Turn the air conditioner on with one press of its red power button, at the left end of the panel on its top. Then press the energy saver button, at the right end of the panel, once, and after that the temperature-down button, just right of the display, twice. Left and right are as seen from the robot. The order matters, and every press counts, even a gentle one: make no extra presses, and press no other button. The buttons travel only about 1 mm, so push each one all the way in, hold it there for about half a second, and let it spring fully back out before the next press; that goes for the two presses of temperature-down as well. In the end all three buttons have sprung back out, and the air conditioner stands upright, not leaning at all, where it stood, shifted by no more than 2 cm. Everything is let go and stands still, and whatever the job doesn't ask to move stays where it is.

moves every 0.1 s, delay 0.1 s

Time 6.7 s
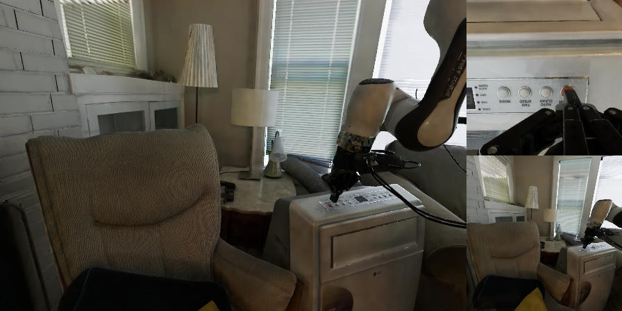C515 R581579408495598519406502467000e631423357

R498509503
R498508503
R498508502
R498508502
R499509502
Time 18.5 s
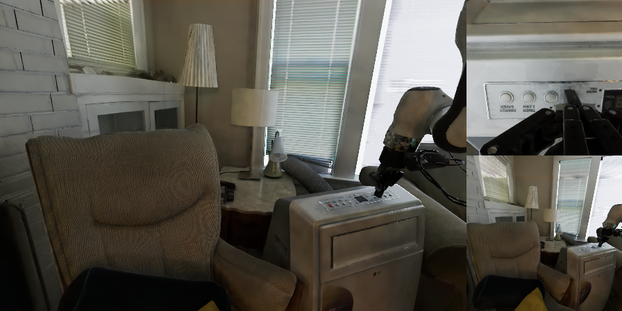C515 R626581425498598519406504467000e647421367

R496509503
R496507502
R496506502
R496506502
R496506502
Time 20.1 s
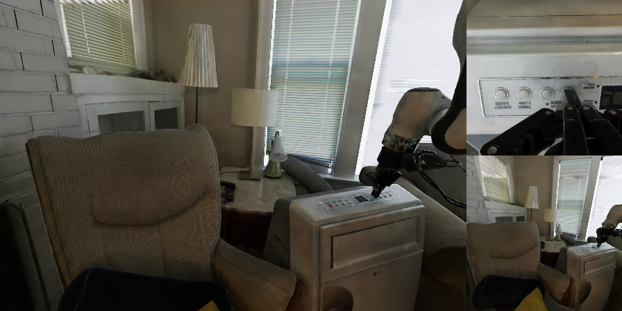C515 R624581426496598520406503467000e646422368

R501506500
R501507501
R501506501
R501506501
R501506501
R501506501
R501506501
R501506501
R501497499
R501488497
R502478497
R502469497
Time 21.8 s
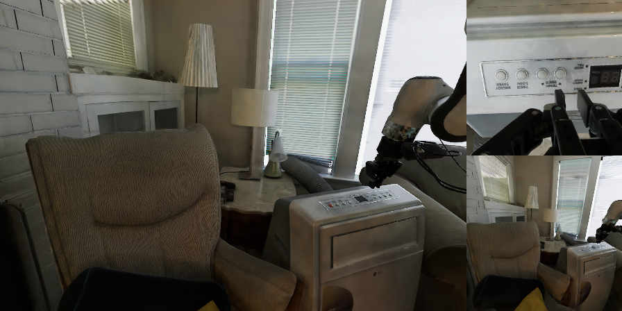C515 R623570427494598520405501468029e654416363

R510472490499498498540
R510480490499498498540
R510486490499499498540
R509490491499499498533
R509491491499499498524
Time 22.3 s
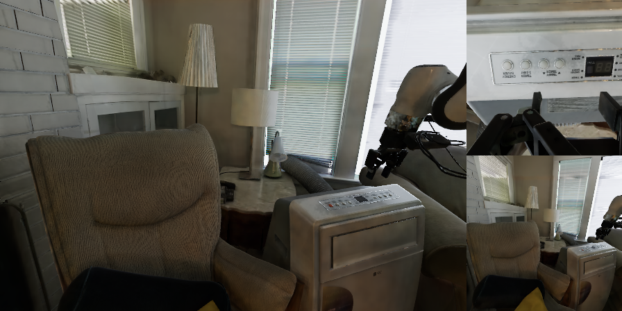C515 R623565427494598520405501468072e658412359

R509491492499498498516
R509491493500498498507
R508491494
R505493495
R503496497
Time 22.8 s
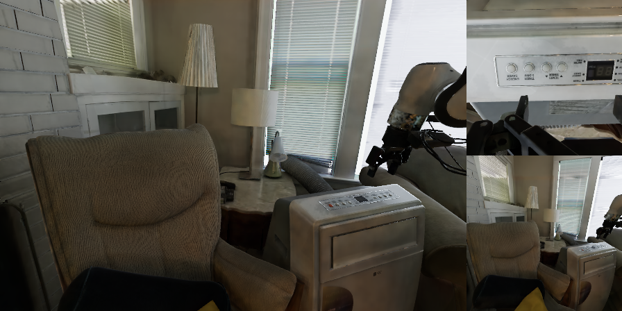C515 R625563425496598520406502467088e659410357

R501498499
hold
R499502502
R499502502
R499502502
R499502502
R499502502
R499502502
R499502502
R499502502
R499502502
R499502502
R499502502
R499502501
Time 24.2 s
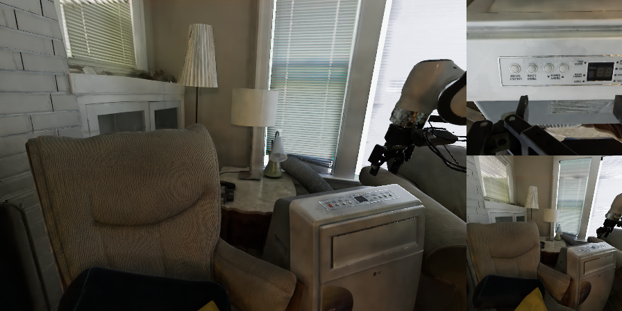C515 R625562425496598520406503467088e659409355

R499502501
hold
hold
hold
hold
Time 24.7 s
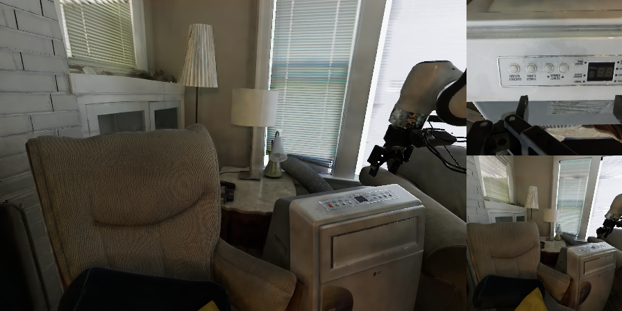C515 R625563425496598520406503467088e659410356

hold
hold
hold
hold
hold
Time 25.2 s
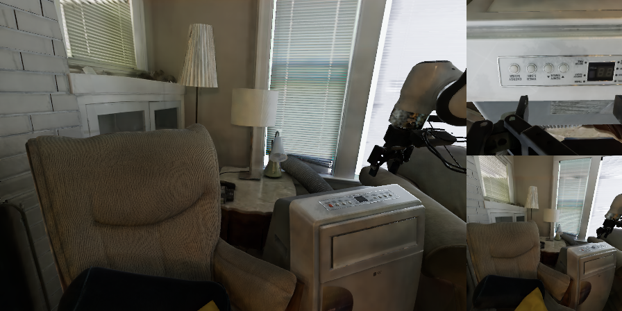C515 R625563425496598520406503467088e659410356

done
